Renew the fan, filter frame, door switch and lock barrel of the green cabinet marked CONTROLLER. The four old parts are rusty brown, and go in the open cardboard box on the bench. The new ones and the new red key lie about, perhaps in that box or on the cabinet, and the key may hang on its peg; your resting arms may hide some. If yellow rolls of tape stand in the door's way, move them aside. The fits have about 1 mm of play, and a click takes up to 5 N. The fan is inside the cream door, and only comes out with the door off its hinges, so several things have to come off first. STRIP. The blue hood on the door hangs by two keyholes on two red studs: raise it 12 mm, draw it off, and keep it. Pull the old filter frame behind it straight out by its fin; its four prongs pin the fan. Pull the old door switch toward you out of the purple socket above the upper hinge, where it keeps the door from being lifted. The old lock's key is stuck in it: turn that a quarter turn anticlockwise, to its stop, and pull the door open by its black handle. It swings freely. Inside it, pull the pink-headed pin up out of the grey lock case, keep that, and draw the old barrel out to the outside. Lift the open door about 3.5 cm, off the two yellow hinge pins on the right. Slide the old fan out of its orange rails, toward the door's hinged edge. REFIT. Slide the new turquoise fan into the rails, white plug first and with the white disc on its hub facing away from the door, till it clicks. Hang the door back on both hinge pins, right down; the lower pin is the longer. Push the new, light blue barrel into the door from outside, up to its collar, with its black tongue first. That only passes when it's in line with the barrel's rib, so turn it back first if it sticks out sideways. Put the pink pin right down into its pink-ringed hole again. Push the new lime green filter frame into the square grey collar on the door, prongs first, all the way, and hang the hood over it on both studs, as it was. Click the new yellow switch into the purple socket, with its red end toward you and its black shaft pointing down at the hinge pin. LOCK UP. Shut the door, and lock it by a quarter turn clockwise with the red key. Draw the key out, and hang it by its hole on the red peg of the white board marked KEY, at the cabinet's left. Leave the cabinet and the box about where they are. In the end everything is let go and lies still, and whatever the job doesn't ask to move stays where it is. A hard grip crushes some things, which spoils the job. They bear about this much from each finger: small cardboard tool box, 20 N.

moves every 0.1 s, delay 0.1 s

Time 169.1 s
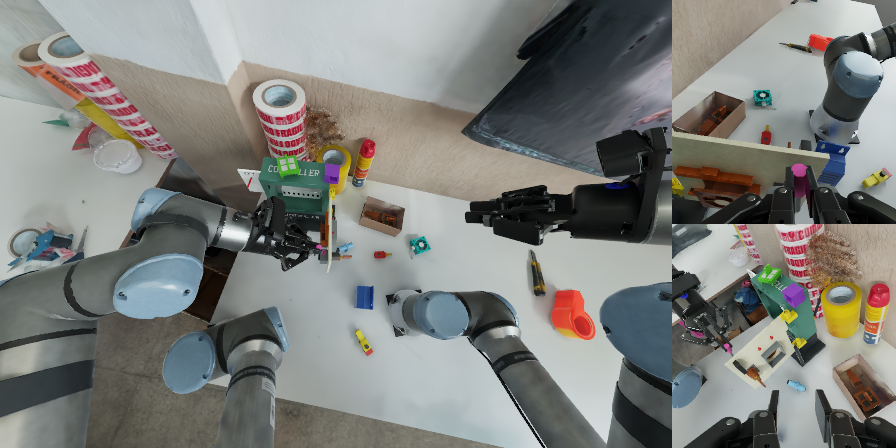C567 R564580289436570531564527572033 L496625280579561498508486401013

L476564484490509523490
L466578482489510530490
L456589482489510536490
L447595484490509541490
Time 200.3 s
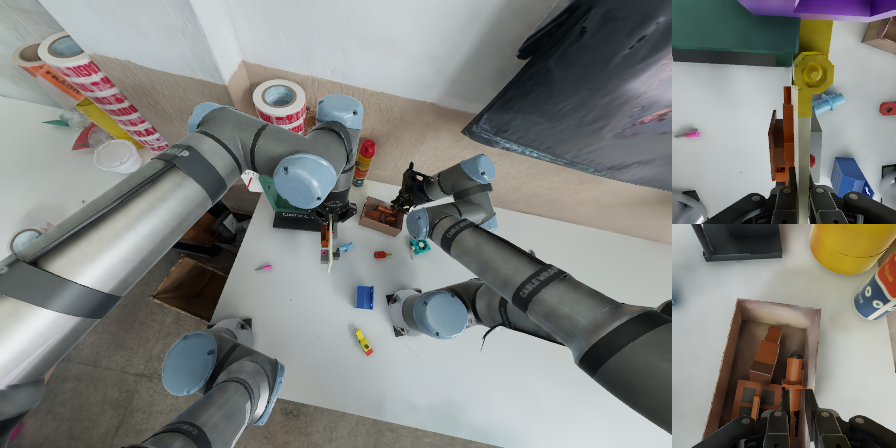C567 R563667338463592515518491598016 L503636299500597475600500500007

R500481501
R500481501
R500485501
R500489501
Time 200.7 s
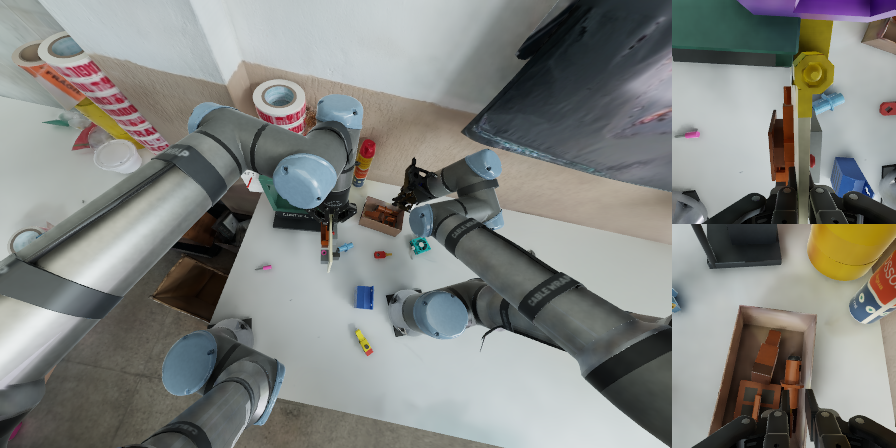C567 R563663338463592515518491598016 L503636299500597475600500500007

R500493500
R500496500
R500498500
hold
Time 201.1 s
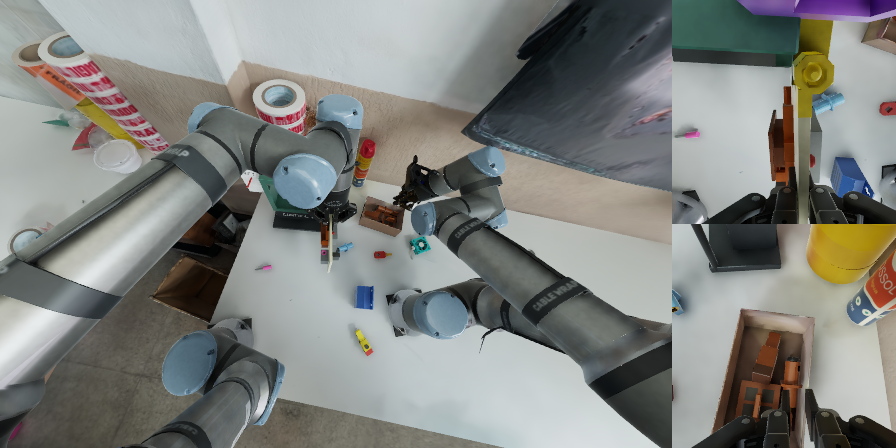C567 R563661338463592515518491598016 L503636299500597475600500500007

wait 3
L500496500
L500492500
L500486500
L500480501
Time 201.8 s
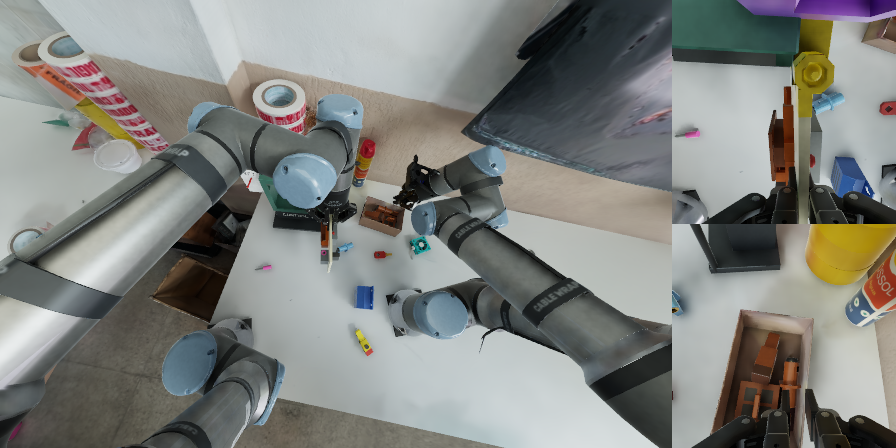C567 R563661339463592516518491598016 L503635299500597475600500500007

L500483500
L500481500
L500480500
L500483500
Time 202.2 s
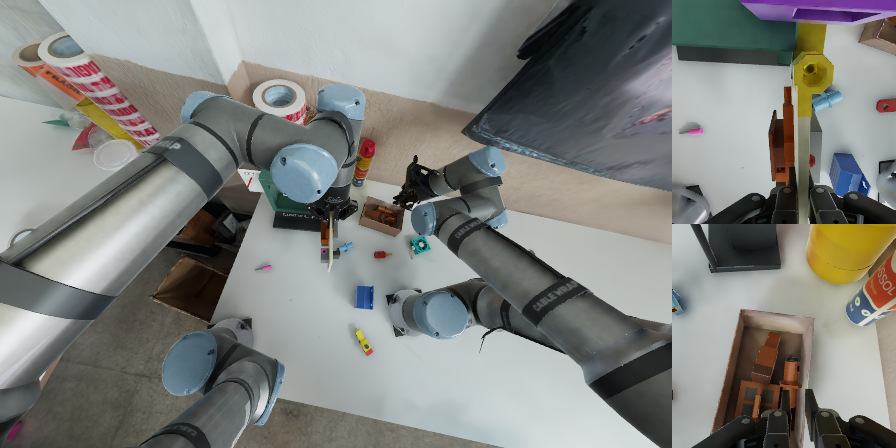C567 R563661338463592515518491598016 L503631299500597475600500500007

L500484501
L500485501
L501488501
L501491502
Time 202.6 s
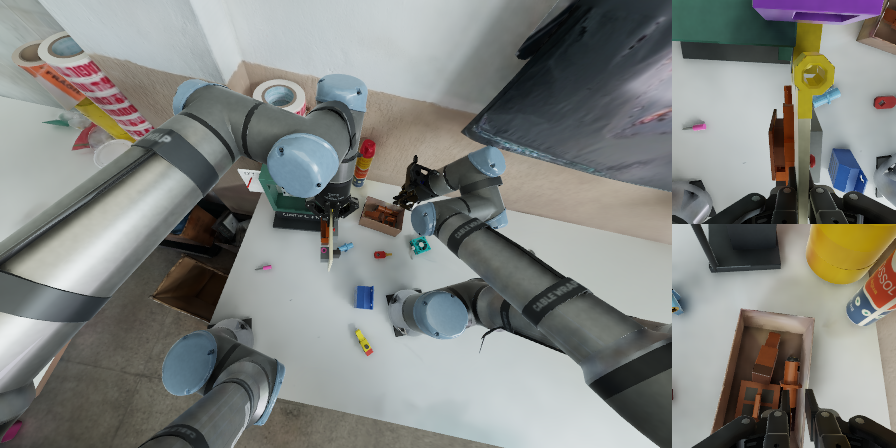C567 R563661338463592515518491598016 L503627299500597475600500500007

L500494499
L500497497
L500498495
L500499494
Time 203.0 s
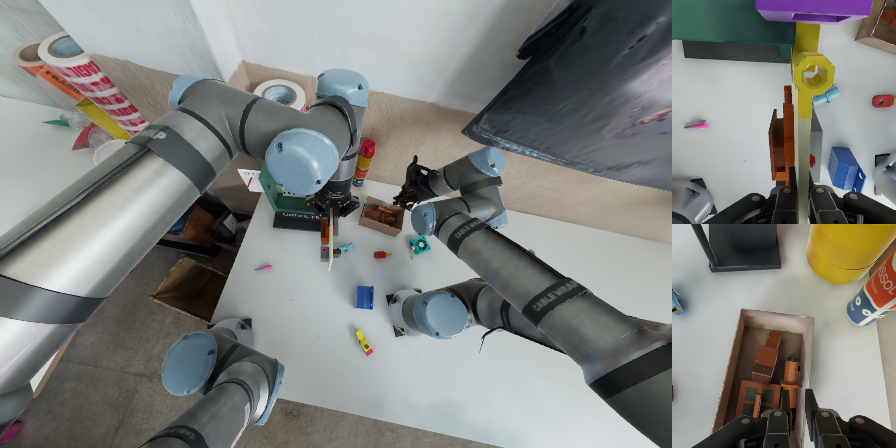C567 R563661338463592515518491598016 L503626298500597475600500500007

L500500494
L500500495
L500500495
L500500496
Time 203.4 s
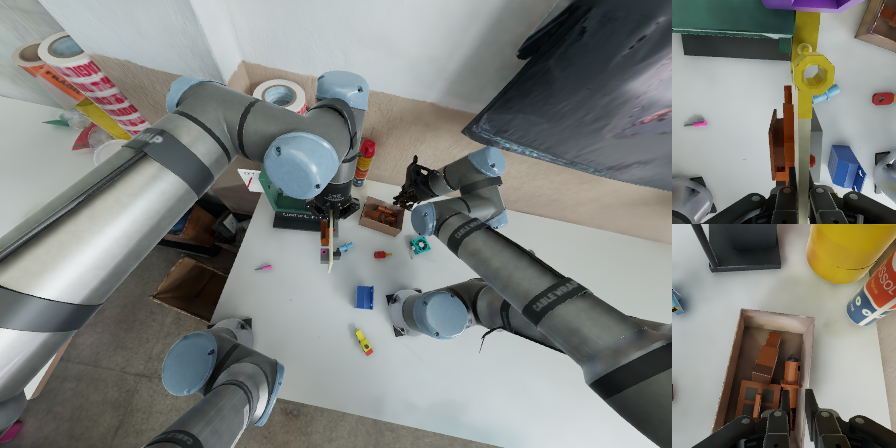C567 R563661338463592515518491598016 L503626297500597475600500500007

L500500496
L500500496
L500500496
L500500496
